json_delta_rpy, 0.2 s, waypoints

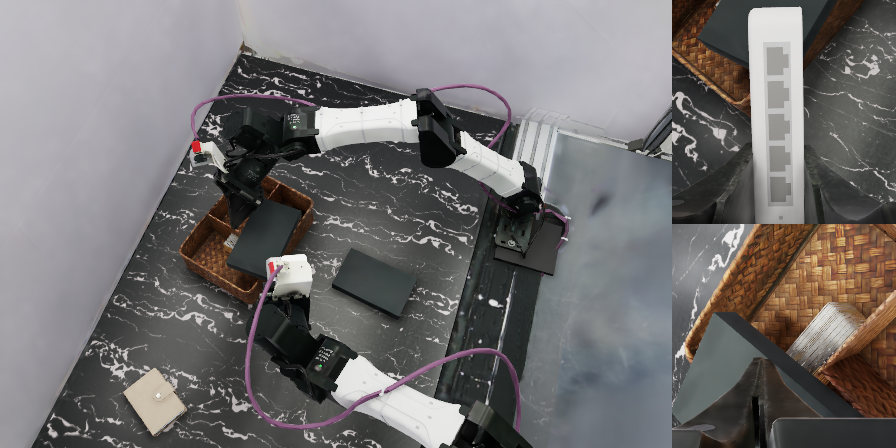R 559 -30 141, 46 68 -57, 40 -73 -55, 0. L 405 109 192, 49 -76 -43, -87 -46 -17, 22. Camera 193 420 1166, 14 -44 -89, -95 -31 0

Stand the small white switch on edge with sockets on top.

{"right": {"position": {"x": 10.5, "y": -6.0, "z": -1.8}, "rotation": {"roll": -0.3, "pitch": -1.6, "yaw": -2.0}}, "left": {"position": {"x": 38.3, "y": 30.1, "z": -15.2}, "rotation": {"roll": 2.8, "pitch": 7.1, "yaw": 16.2}, "grip": 0.00}}
